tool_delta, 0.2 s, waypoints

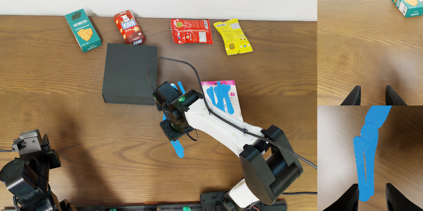R 117 863 223, 1 100 -2, 85 0 52, 28. L -287 783 173, -20 46 86, 97 -1 23, 25. Camera 924, 6 94 34, 100 -7 0

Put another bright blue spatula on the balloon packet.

R499500502500500500500 L500500500500500500501
